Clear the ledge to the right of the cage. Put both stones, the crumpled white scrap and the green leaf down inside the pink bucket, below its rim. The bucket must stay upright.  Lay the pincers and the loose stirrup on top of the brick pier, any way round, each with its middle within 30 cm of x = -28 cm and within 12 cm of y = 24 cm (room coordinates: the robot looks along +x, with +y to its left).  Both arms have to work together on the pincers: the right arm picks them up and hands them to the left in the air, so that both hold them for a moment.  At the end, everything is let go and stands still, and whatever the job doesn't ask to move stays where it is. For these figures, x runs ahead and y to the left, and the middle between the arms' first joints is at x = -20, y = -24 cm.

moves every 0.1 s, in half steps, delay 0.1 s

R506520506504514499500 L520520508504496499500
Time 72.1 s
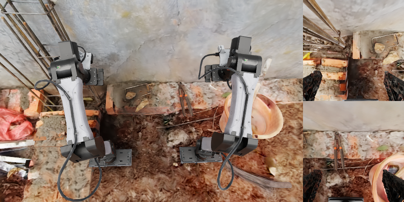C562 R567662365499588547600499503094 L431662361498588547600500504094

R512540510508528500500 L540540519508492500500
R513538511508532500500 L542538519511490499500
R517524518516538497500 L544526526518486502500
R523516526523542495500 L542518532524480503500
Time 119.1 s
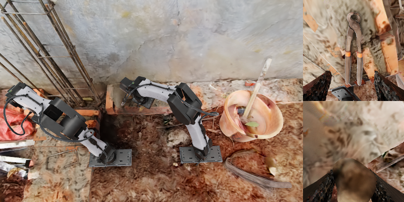C562 R491728364521595524588493453052 L377708331506600497544500590066

R510432501508492507500
R506436500508494507500
R502440501508498507500
R499444502508498507500
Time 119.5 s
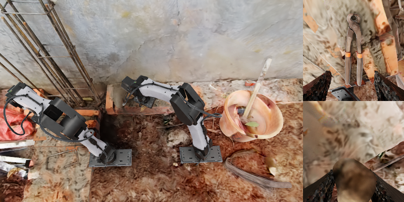C562 R492726364520595524589492456052 L377708331506600497544500590066

R499444502509500505500
R499444504509500505500
R499448504511500505500
R496458507509500505500
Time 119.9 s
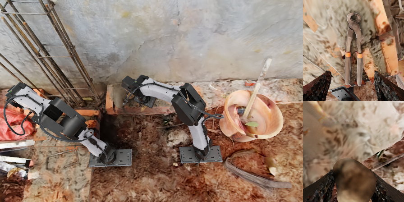C562 R493723363520595524590493456052 L377708331506600497544500590066

R493470508509500505500
R495486511506500502500
R495496509
R498500508
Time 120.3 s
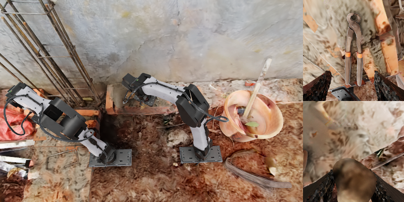C562 R493719364517595526590496456052 L377709331506600497544500590066

R498500506
R499504504
R497504501
R497504501
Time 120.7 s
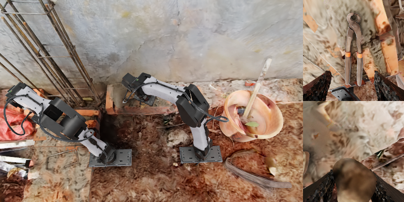C562 R493718364517595527590496456052 L377709331506600497544500590066

R497504501
R497504501
R497504501
R497504501
R497504501
R497504501
R524490497497494501500
R550476493496488501500
R571466487493482502500
R585456483492478504500
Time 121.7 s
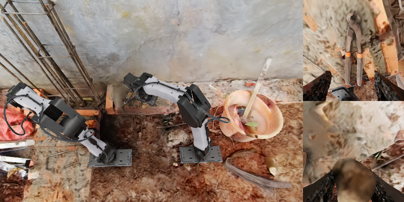C562 R496717364518595527591495458052 L377709331506600497544500590066

R582456478490476505500
R580464471486472504500
R558482468485476502500
R562488463483474501500
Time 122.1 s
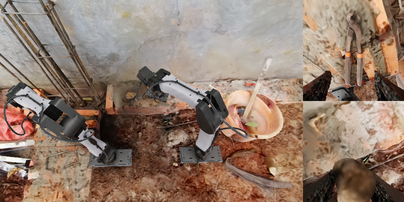C562 R509708365514595529594497465052 L377709331506600497544500590066

R569488461481474500500
R582484459481472500500
R566484462483476501500
R563486459483474501500
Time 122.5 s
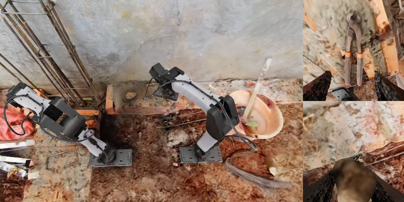C562 R522703363512596527596495474052 L377709331506600497544500590066

R566490458480472502500
R577492455479472502500
R563494459482476503500
R557494457482474503500
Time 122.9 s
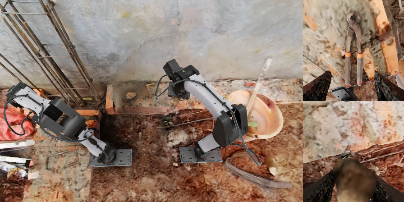C562 R533700362511596524598494481052 L377709331506600497544500590066

R559496458482470503500
R570496457480470504500
R554498460484474505500
R550498459484472505500
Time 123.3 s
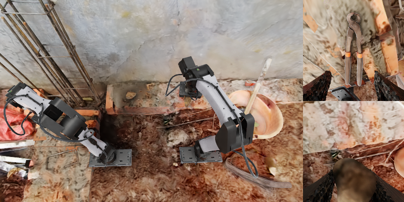C562 R545696359511597522599492488052 L377709331506600497544500590066

R553500458483470507500
R565498460483468507500
R549498463485472508500
R542498465487470508500
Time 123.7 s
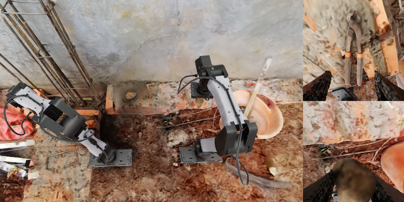C562 R558694356511598517599490496052 L377709331506600497544500590066

R546494468489468509500
R558490470491468510500
R541488475495472509500
R538484480497470510500
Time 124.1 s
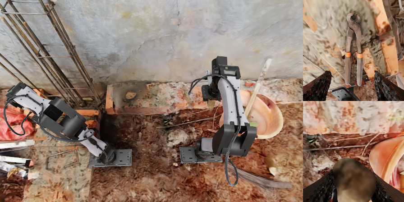C562 R570694352511599511599488504052 L377709331506600497544500590066

R543486482496468511500
R558486481495468511500
R542492486495472509500
R537500489493468510500
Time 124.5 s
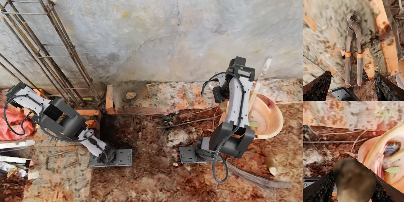C562 R582691349512599510598487512052 L377709331506600497544500590066

R543504488492468512500
R561504486495470511500
R545504491496474511500
R542506494496472511500
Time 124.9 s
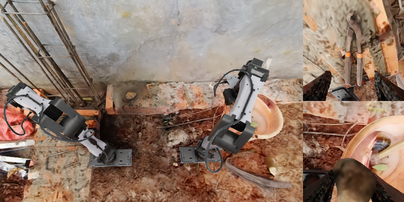C562 R593691346512599506597487521052 L377709331506600497544500590066

R547508496499470510500
R563510494497470510500
R545510495499476510500
R547512502501474509500
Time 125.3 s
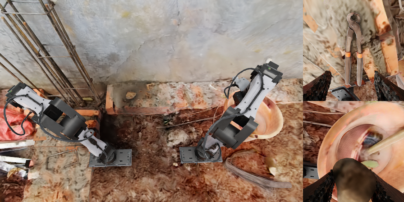C562 R606691342511599503594489531052 L377709331506600497544500590066

R554514500502472507500
R572518497500472506500
R558518503503476505500
R558524508503476503500
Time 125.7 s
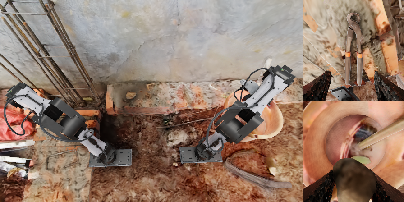C562 R614692340509600500592491539052 L377709331506600497544500590066

R563528507504474501500
R579534504504474499500
R567530506504478499500
R560544510505476497500
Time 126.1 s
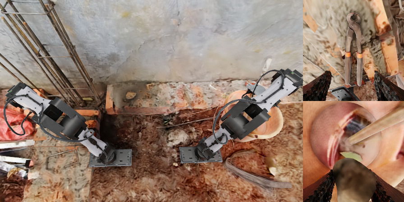C562 R624696338509600499588493547052 L377709331506600497544500590066

R555556511503476497500
R558570510503476497500
R542564507503482499500
R523572507501486503500
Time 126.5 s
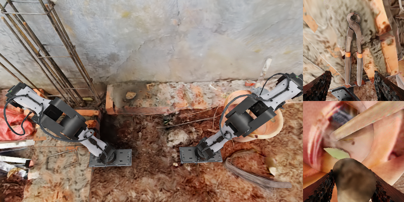C562 R633702338512599500583490555052 L377709331506600497544500590066

R509568511503490503500
R505570510505494504500
R503568511505496506500
R503554511505496504500
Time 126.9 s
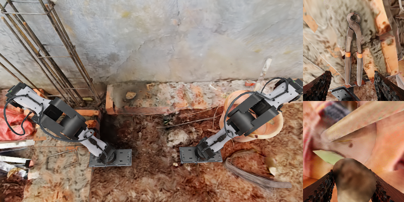C562 R635710338512599499581491558052 L377709331506600497544500590066

R503548511505498504500
R500544508505498504500
R498546508505498506500
R496546507504498508500
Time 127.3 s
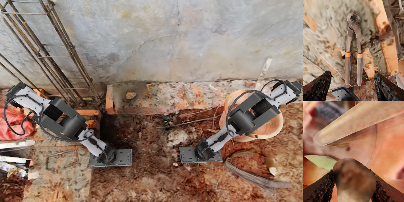C562 R636713338514599500581489558052 L377709331506600497544500590066

R496546507504498508500
R494546506504498508500
R492544504504498508500
R492538504504498508500
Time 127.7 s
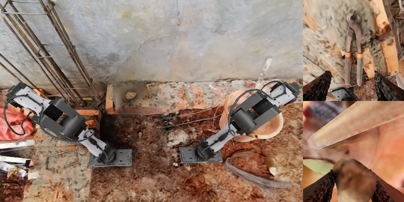C562 R637716339514599500580489558052 L377709331506600497544500590066

R492534504504498508500
R491530503504498508500
R491530503504498508500
R489528503504498508518
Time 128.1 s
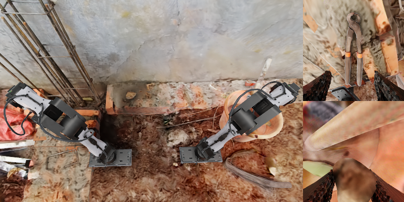C562 R637717339514599500580489558052 L377709331506600497544500590066

R489528503503498509518
R489524503504498508512
R487520500501498509500
R485516502501498509500
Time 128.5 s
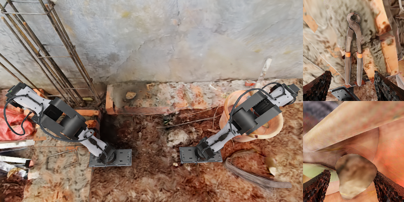C562 R638719339515599500580487559069 L377709331506600497544500590066

R483512501501500509500
R484508499500500508500
R485506500500500506500
R485506500500500506500
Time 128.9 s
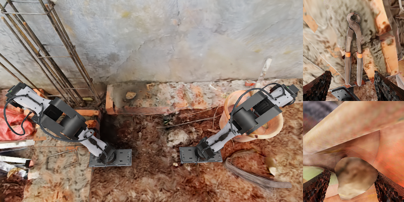C562 R638720339514599501580488559069 L377709331506600497544500590066

R485506500500500506500
R485506500500500506500
R485506500500500506500
R486506498500500506500
R488506498500500506500
R488504498500500506500
R488504498500500506500
R488504498498500506500
R488504498498500506500
R488504498498500506500
R489504496498500506500
R489504496498500506500
R487480496498500506500
R485456495
R468416496503516509500
R455376496507530513500
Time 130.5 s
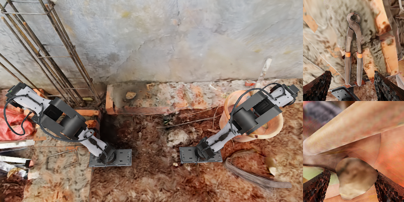C562 R636719339511599502580490559069 L377709331506600497544500590066

R432360502508542507500
R411354510510546501500
R400376513510540495500
R411396518511536493500
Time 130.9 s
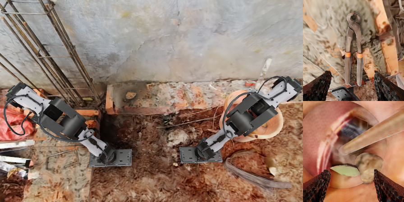C562 R621704340499600503590500544069 L377709331506600497544500590066

R426418517509534490500
R455442511507528490500
R452452512508526488500
R446456512509524486500
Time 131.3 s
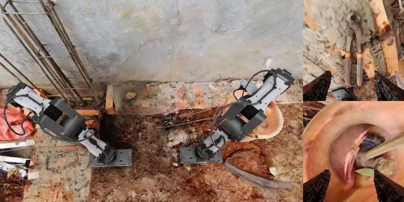C562 R610697343497600505594501534069 L377709331506600497544500590066

R434454517511524485500
R455454515512520483500
R455456515513522485500
R450462518513524485500
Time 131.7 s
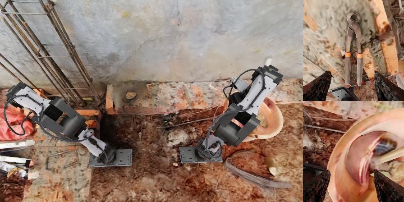C562 R598695344496600506596502528069 L377709331506600497544500590066

R434464523513524485500
R454464519514520483500
R458464520516522484500
R455470522515524486500
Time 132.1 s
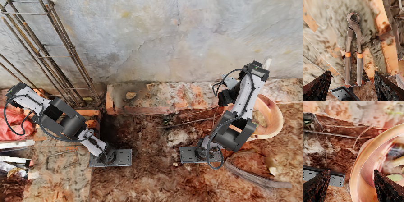C562 R585694346496600506597503522069 L377709331506600497544500590066

R439472527517524486500
R459470523517522484500
R461470525520524483500
R458472529520524483500
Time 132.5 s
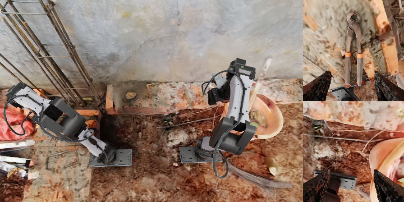C562 R574694348495600506598504517069 L377709331506600497544500590066

R441474534522522484500
R466472534522522482500
R469472539526524483506
R465474544529526482506
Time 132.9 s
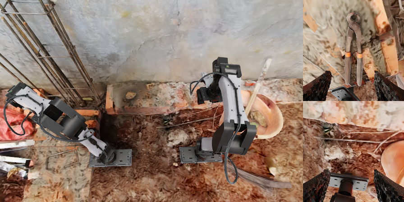C562 R561694348494600503599505513070 L377709331506600497544500590066

R447476550531524482500
R465474552533522483500
R467476559534524485500
R459478565534524485500
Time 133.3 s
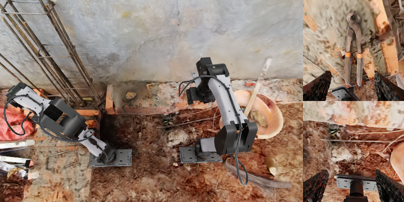C562 R550695348497600503600503509074 L377709331506600497544500590066

R441482569533522487500
R455480570535520490500
R455474576538524491500
R446470579540524492500
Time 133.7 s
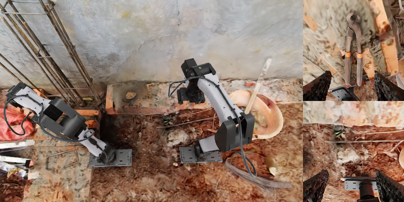C562 R541698349500600501600500504074 L377709331506600497544500590066

R426470584542520494500
R443468583541518496500
R440466584545520497500
R434466584544520499500
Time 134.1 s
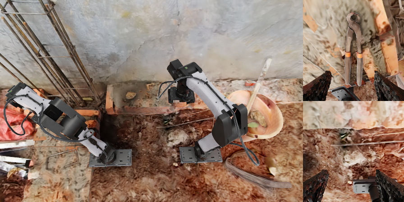C562 R530700351504600502600496499074 L377709331506600497544500590066

R414470586544518499500
R432468583542518500500
R432470583543518503505
R426468584543518503505
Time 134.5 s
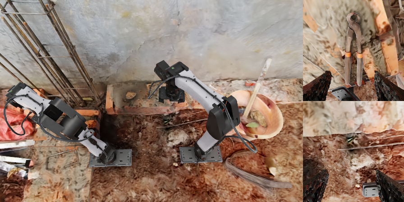C562 R520703354507600504600493495076 L377709331506600497544500590066

R409470585543518503500
R422470580542516505500
R423472579542516505500
R421472580542516507500
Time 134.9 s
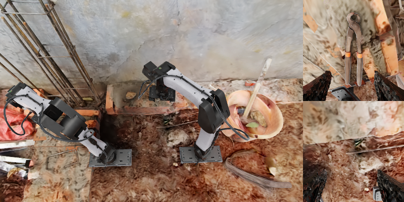C562 R510705356509599506599492491079 L377709331506600497544500590066

R402474585542516507500
R419472577540514506500
R420474575540514506500
R415474576539514508500
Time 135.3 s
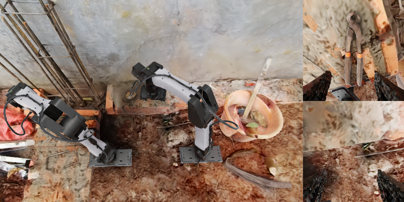C562 R499708359510599508599491487079 L377709331506600497544500590066

R400478580539514508500
R419478571537512508500
R422482568538514506500
R420480567538516506500
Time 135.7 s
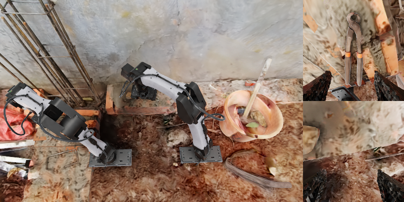C562 R488712363510599510598491484079 L377709331506600497544500590066

R408482574538516506500
R424482562534512504500
R445486554533512502500
R461484551531512501500
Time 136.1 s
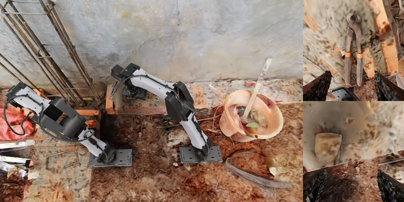C562 R476716367510599514598494479079 L377709331506600497544500590066

R460482553533512502500
R460480553533510502500
R464478549531510501500
R467474546530508503500
